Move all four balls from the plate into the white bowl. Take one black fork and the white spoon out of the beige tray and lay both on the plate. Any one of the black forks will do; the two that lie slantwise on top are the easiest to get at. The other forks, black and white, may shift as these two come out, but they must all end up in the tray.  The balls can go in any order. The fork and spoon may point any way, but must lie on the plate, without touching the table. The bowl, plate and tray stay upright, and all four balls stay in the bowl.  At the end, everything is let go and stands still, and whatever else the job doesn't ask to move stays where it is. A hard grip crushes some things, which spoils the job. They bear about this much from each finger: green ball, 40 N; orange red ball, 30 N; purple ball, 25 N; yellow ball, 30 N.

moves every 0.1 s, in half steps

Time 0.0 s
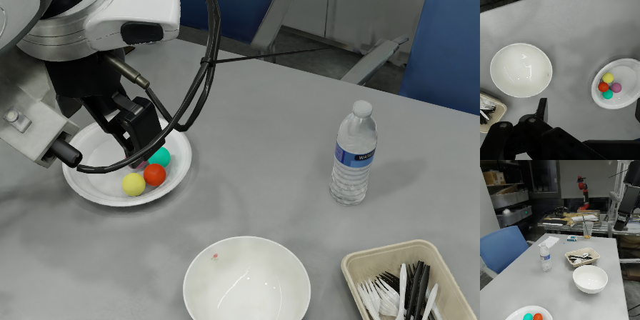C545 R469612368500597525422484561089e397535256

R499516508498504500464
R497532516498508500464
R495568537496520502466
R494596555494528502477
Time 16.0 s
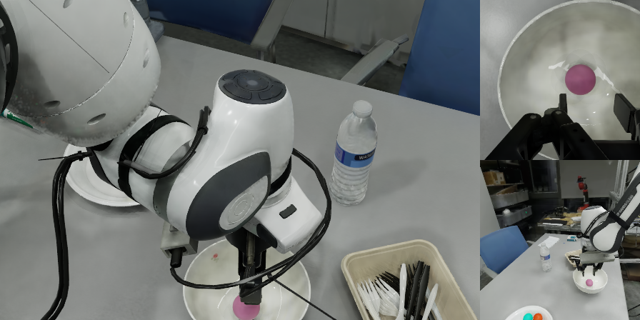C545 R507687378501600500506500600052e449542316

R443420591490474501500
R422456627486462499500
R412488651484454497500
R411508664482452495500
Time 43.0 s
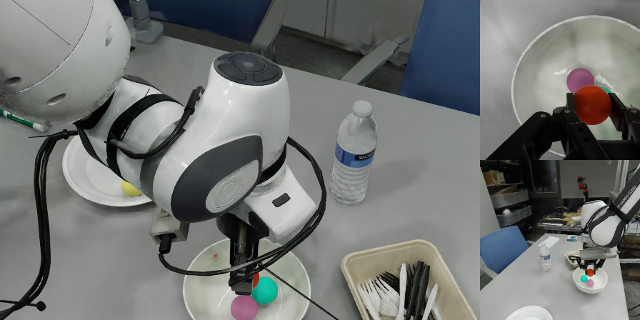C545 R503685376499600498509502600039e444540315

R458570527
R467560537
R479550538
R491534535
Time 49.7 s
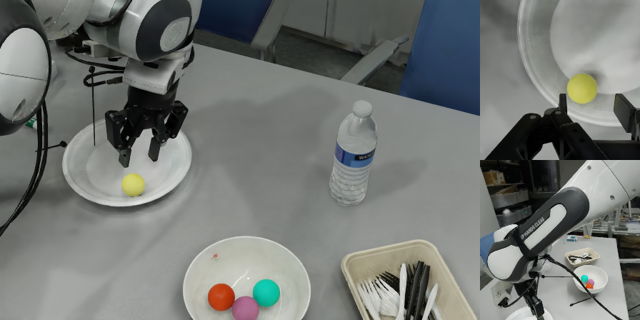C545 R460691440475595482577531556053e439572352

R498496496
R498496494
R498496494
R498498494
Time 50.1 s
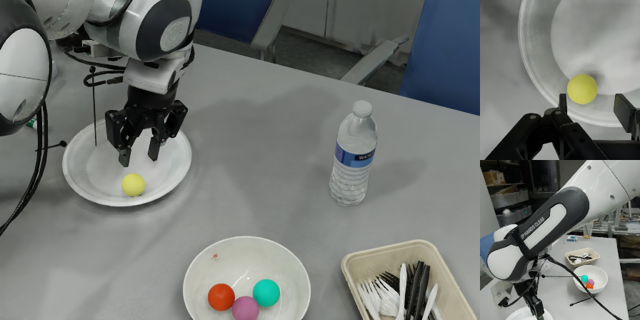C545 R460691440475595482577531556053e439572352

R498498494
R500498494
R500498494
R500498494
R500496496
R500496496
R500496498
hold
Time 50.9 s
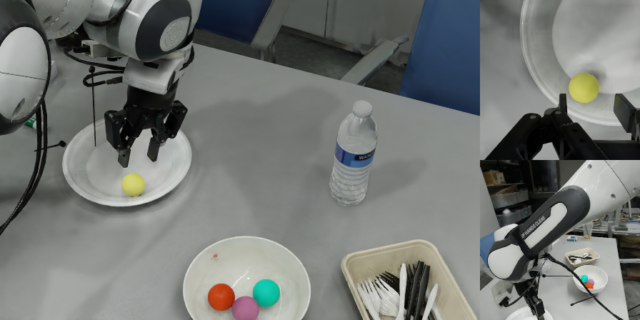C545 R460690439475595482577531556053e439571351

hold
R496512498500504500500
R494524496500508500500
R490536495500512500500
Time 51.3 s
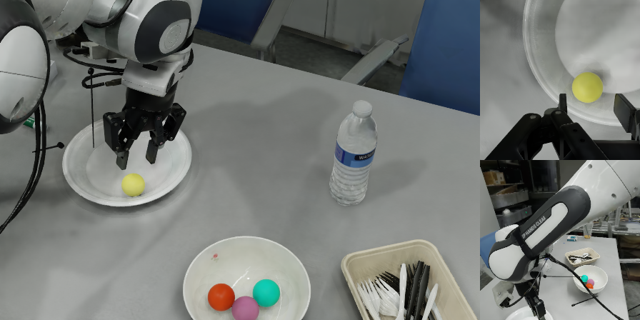C545 R459691438474595481577532556053e439571351

R490544497500516498500
R492542501502516496500
R494536504502516496500
R497526510502512496500
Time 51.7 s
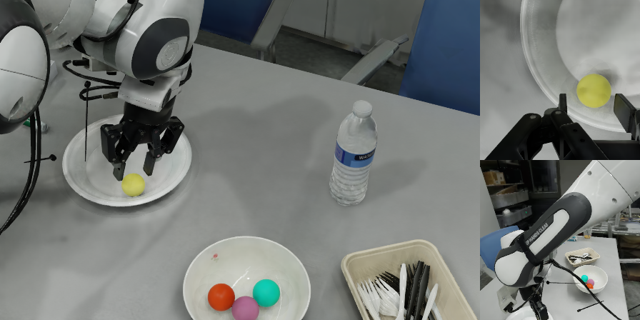C545 R457696436472594482579533552053e439571351

R499518512502510496500
R501514516502508496500
R501512516502506496500
R497526512502506496500
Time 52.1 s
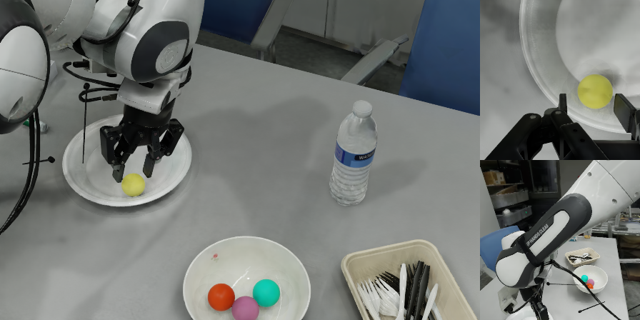C545 R457696436472594483580533551053e439571351

R495540510502506496500
R491548507502504496500
R492552507
R495540508
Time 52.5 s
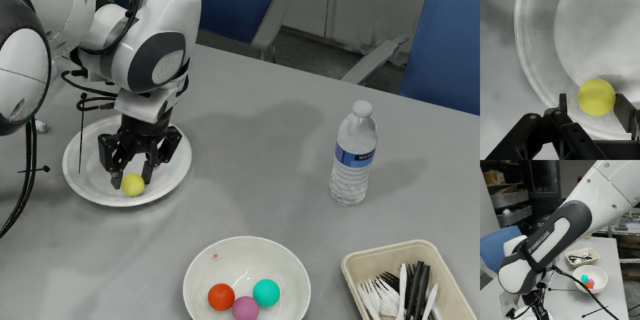C545 R456700435472595483580532550053e439572352

R497528510
R501518512
R501512512
R501512512
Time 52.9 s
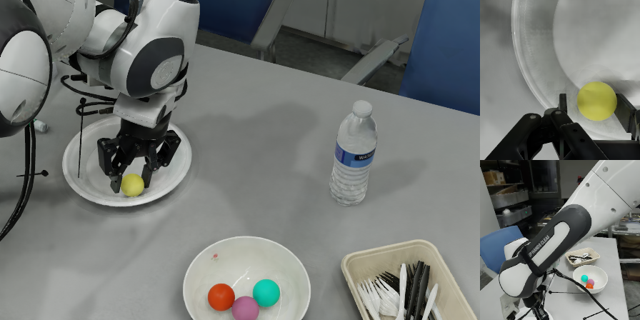C545 R456702435472595483580532550053e439573352

R501512512
R501512510500504498486
R501512508500502498486
R502508506500502498489
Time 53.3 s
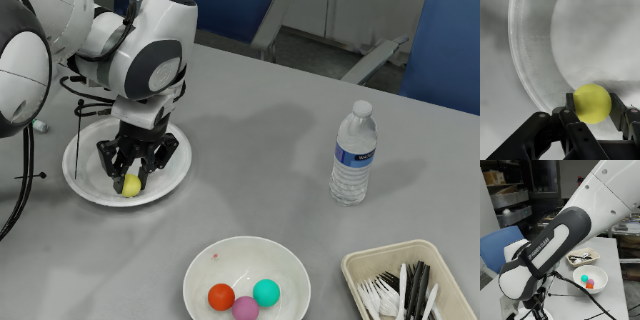C545 R455703436473595484581532549039e438573353

R504504506
R504504506
R504504504
R508490503
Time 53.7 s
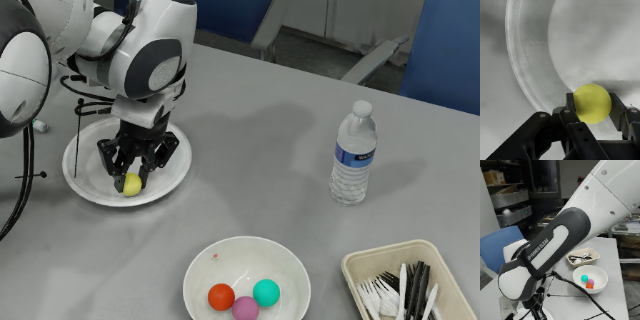C545 R456703437473595484582531549039e438574353

R510478505
R517452507
R519426509
R516416505
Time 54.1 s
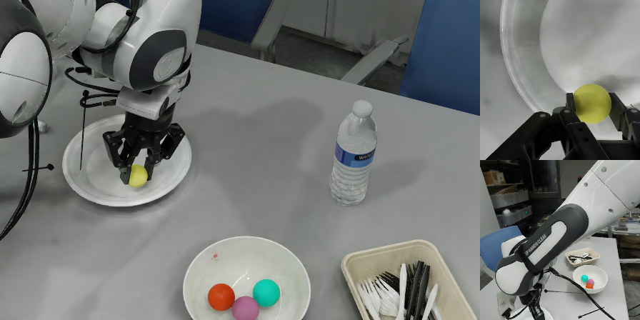C545 R458699439474596486582529549039e438574353

R514410499
R509424493
R505438488
R503456484494498502500
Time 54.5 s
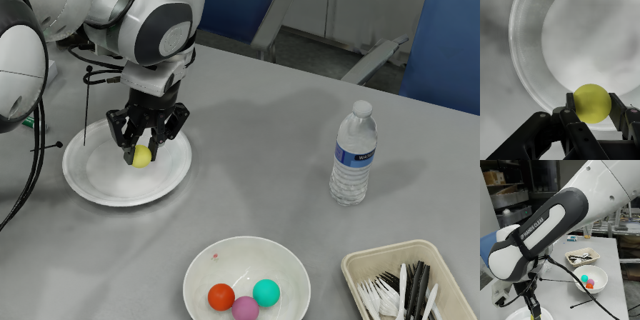C545 R460691442474596486582529549039e438572352

R500470480494498502500
R498476480
R498478480
R500478480
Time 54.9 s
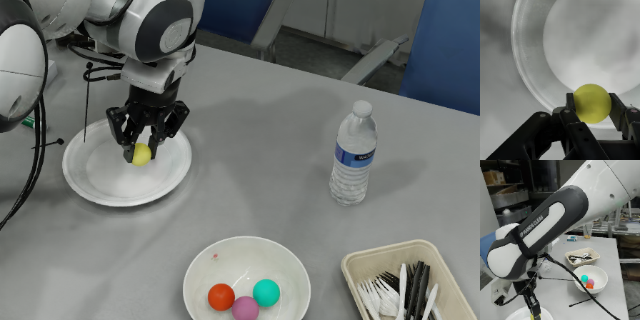C545 R460690441474595486582530549039e438571351

R500478480
R501480482
R503482486
R501488490
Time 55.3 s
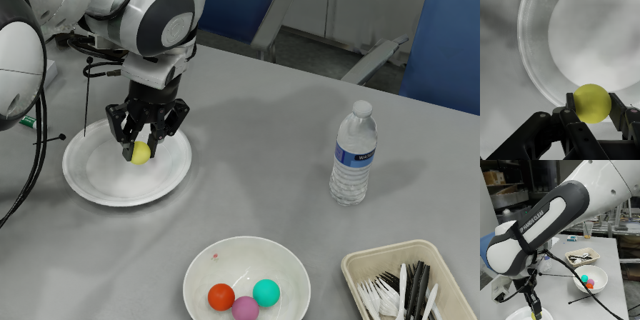C545 R460688440473595484582531549039e438570351

R499496492
R497502492
R496506494
R496504498
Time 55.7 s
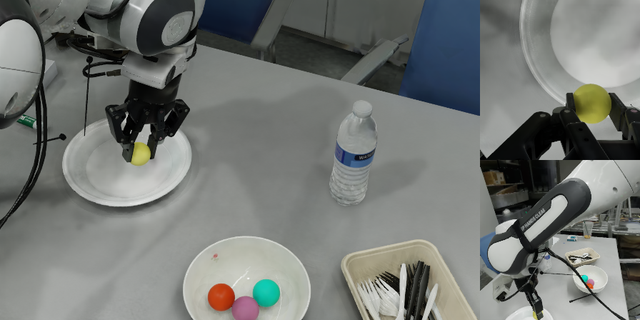C545 R460687439473595483581532549039e439570350

R498502502
R500500504
R502500506
R502500506
R502502504
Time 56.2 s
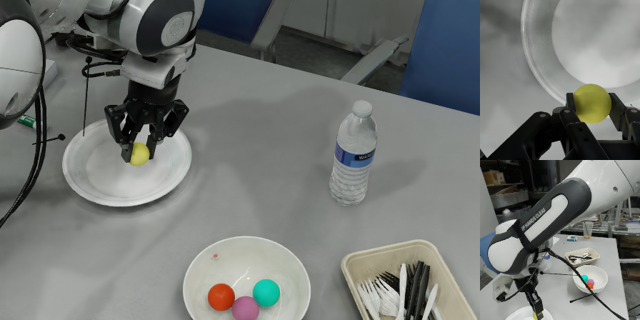C545 R460687439473595483581532549039e439569350

R500502504
hold
hold
hold
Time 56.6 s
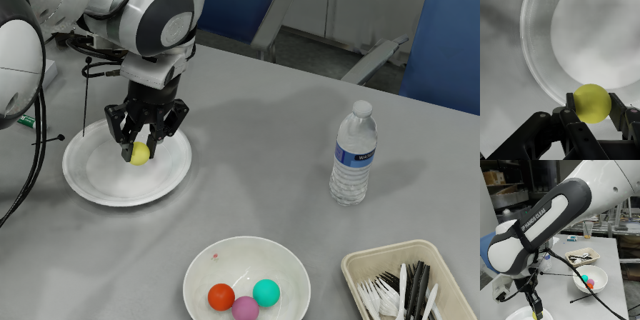C545 R460687439473595484581531549039e439569350

hold
R508486497502496500500
R516470497504490498500
R540456469508478495500
R560446441512468495500
R580454397513458493500
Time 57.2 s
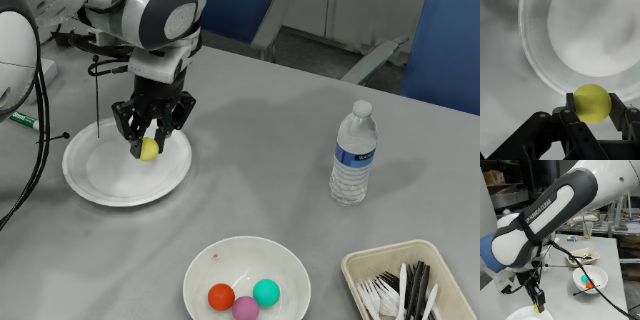C545 R464683438477596485579528555039e439566348

R594466364515452491500
R596480342515448491500
R593488330515446491500
R589492328515444491500
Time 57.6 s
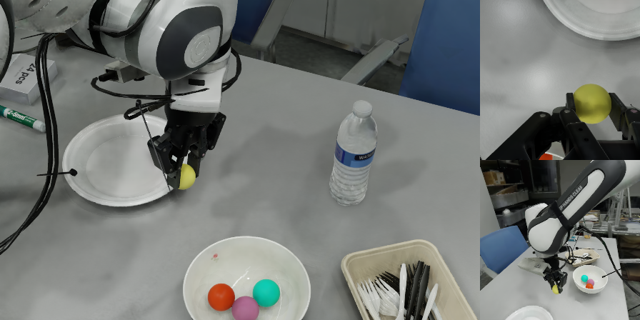C545 R482680417487598488563518576039e441552336

R587492331517444491500
R585490333517444489500
R585488337517444489500
R578496345517446489500
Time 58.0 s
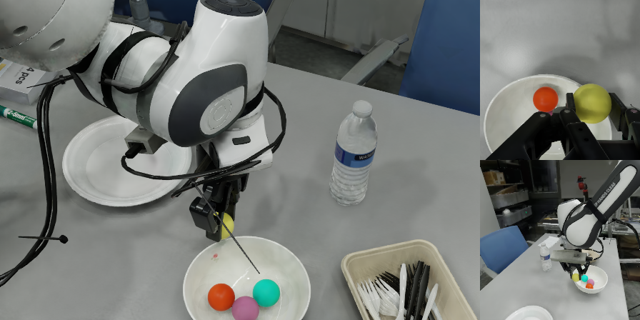C545 R497681393495600494542507591039e442544323

R571504354515448491500
R547526380511462493500
R525546404506476496500
R503560434504486498500
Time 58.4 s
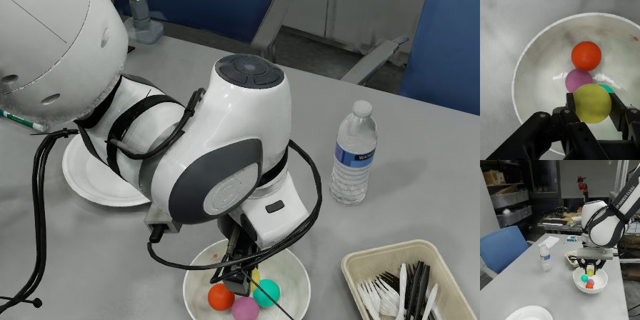C545 R504685374500600499527501596039e443540316

R493568456502490500500
R494558474502494500500
R499550488
R506532498
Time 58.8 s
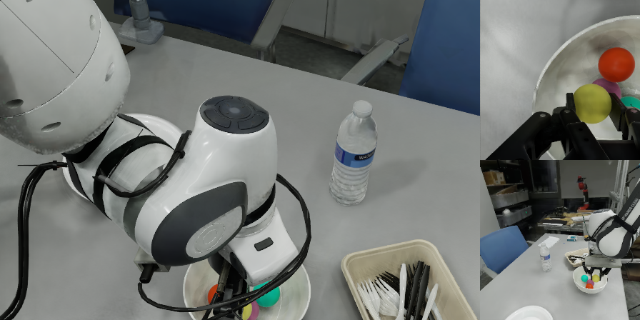C545 R502692369500600499524501597039e445541317

R510520503
R512512505502498502514
R515508507502498502514
R512508505502498502511
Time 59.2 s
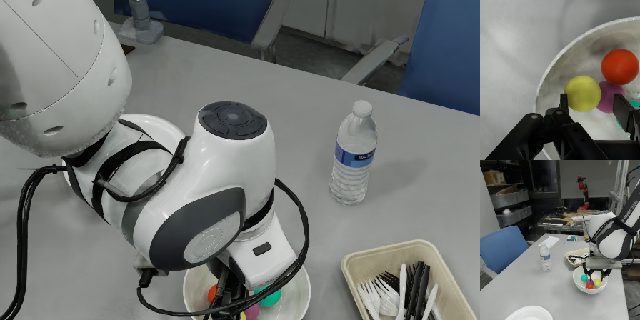C545 R501694369500600499524500597052e445542317

R512508505
R512508505
R513506507
R509506507
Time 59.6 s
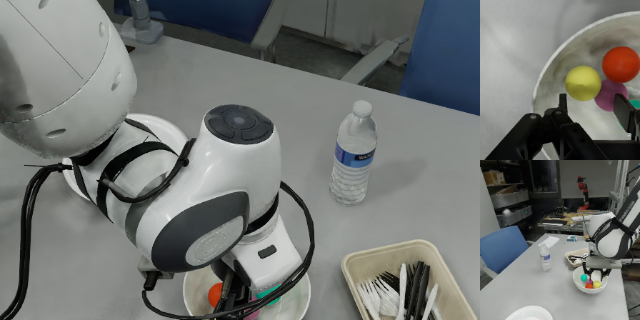C545 R502694369500600500523500597052e446542318

R504504506
hold
hold
hold
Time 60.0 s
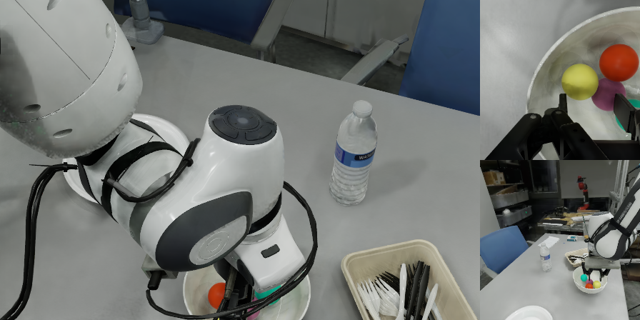C545 R503695370500600500523500597052e447543319

R498496498
R498496498
R498496498
R498496498
R498496498
R498496498
R498496498
R498496498
R498496498
R498496498
R498496498
R498496498
R498498498
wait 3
R502484506
R507466511
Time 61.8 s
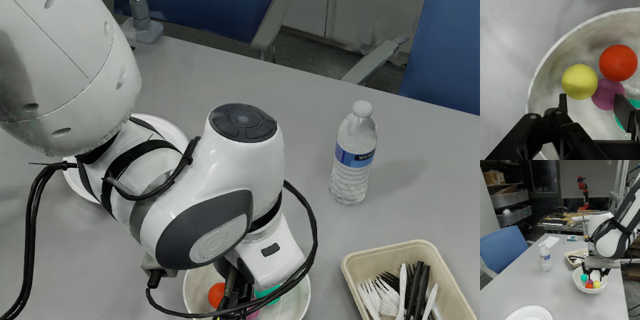C545 R503695370500600500523500597052e446543319

R524434524
R539408535
R568412529498478498500
R590428517498456498500
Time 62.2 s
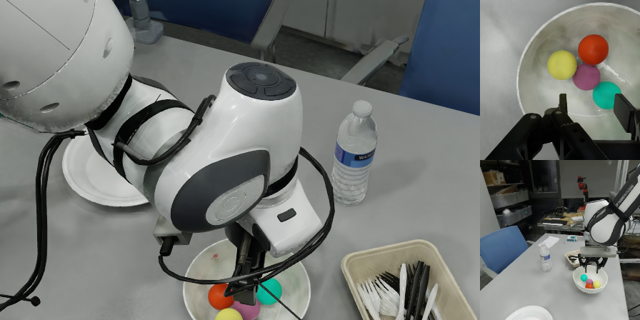C545 R508682374499600501519499598052e444540314

R606462498498434496500
R619490483498424496500
R625508476496418496500
R627520480496414498500
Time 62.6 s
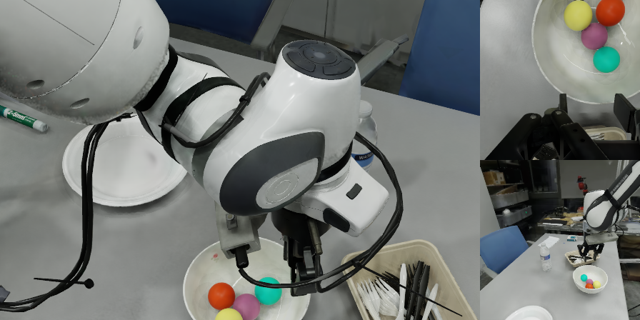C545 R520676372500600502488498599052e446540312

R627526488496412498500
R630528492496412498500
R630530494496412498500
R630532494496412498500
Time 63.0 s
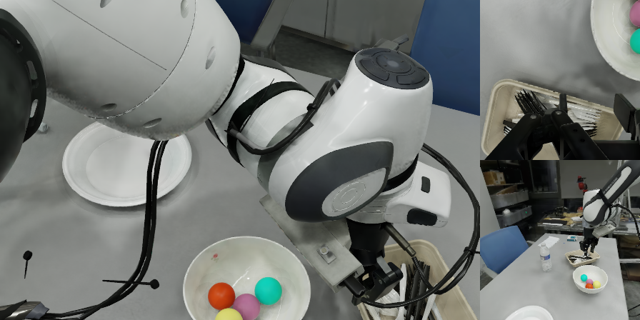C545 R539676368500600501443499582052e456545313

R628542492496414498500
R628552492498414498500
R610570495498418498487
R594586499498422500487
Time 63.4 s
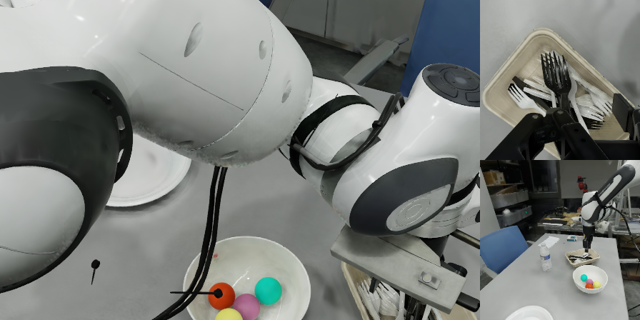C545 R553680365500600501414499551045e466552313

R567584505498440500490
R547574508498454498500
R533554511498472498500
R525534512500484496500
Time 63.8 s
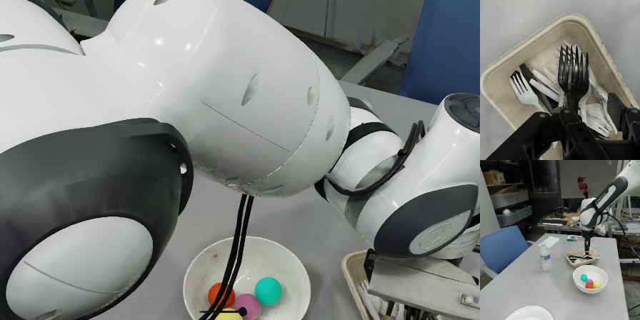C545 R557688365498600500406498533039e472558313

R523522510500492496500
R523518506500494496500
R522518504500496496500
R520520502
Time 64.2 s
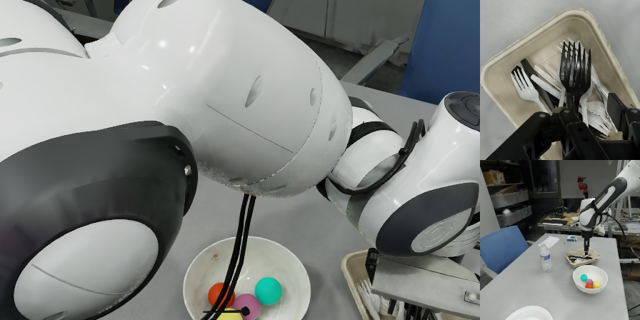C545 R558688366499600500405499530039e473559314

R518520503
R514518503
R510512505
R506504504
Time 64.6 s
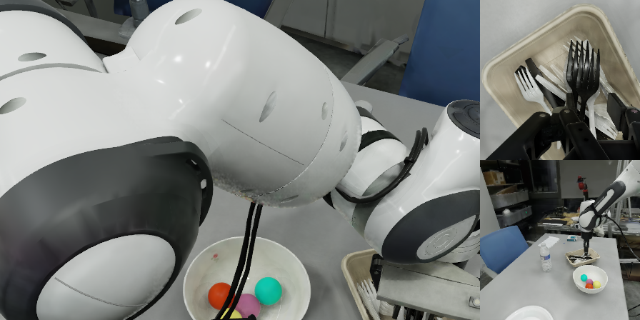C545 R560691366499600500404500529039e475561314

R502498504
R498494502
R498494500
R496496498
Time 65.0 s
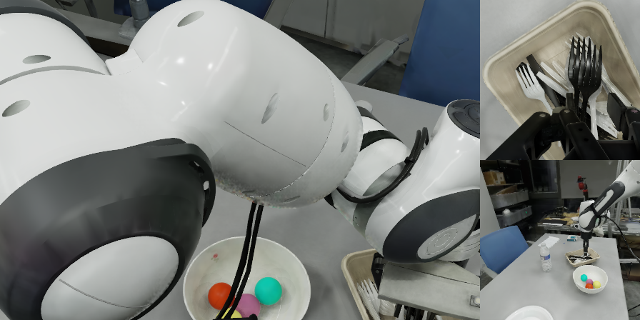C545 R561691366500600500404500529039e475562314

R496496496
R496496496
R496496496
R496496496
R496496496
R496496496
R496496496
R496498496
R496498496
R496500496
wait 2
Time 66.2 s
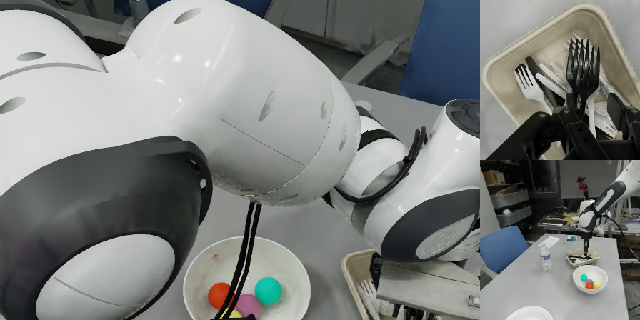C545 R560690366500600500404500529039e474561314

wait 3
R500510500
R496520498
R496532496
R496542496500502500500
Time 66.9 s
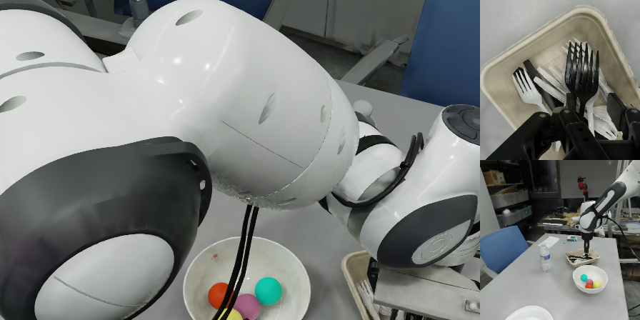C545 R559692365500600500404500529039e474561314

R500542500
R504540504
R506530506
R509522507
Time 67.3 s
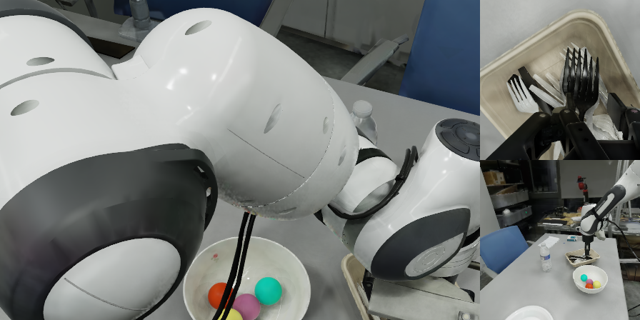C545 R559696364500600500404500530039e475562314

R509516507
R509514507
R509518507
R509524507
R509526507
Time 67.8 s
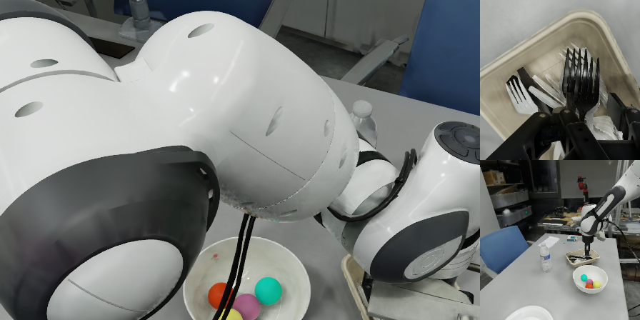C545 R558697364500600500405500530039e475563314

R509526507
R509522507
R511516507
R511512509500502500461
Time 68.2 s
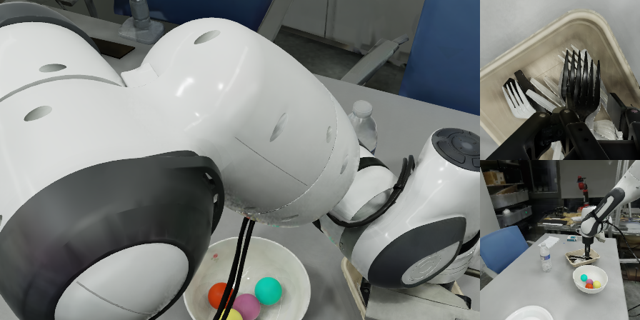C545 R558699364500600500405500530038e476564314

R511510509500502500461
R511510509500502500464
R511510509500500500475
R509510507500500500476
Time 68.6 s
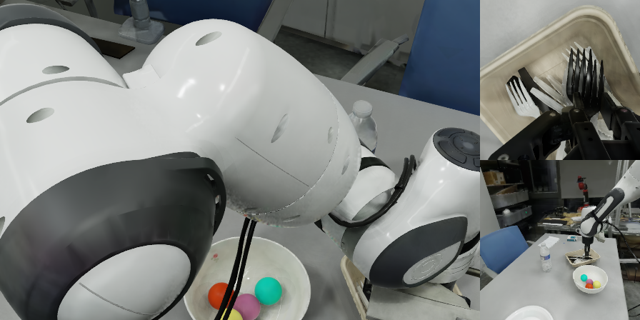C545 R559699365500600500405500530024e476564315

R506510506498500500476
R502508504498500500477
R500510504
R498508502
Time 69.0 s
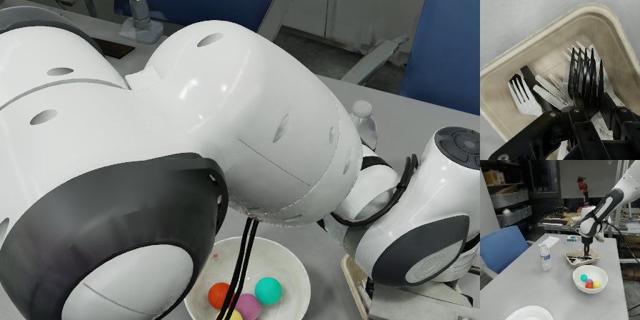C545 R560699365501600500405501531024e476565315

R498508502
R496508500
R496498500
R496488500
R496476500
R496466500
R496448498
